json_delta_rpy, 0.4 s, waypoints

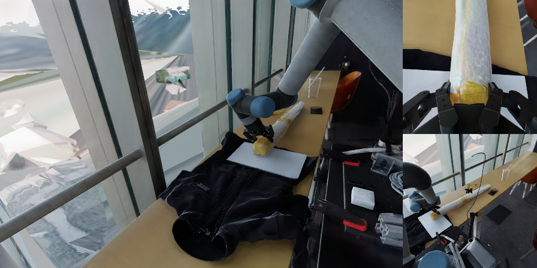R 537 -253 59, -30 -43 -85, -94 -1 34, 55. Camera 265 581 510, 56 -72 -42, -81 -58 -9

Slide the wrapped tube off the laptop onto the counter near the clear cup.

{"arm": {"position": {"x": 0.5, "y": -158.2, "z": 13.4}, "rotation": {"roll": 0.2, "pitch": 0.0, "yaw": 2.7}, "grip": 0.18}}
